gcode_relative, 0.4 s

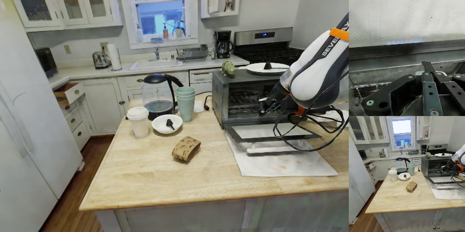R 556 -170 82, 52 -16 -84, 55 81 19, 1. Camera 295 471 415, 71 -53 -46, -63 -77 -8

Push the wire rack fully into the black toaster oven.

G91 G1 X15.3 Y-13.6 Z-0.3 A0.0 B0.0 C0.0 S0.0
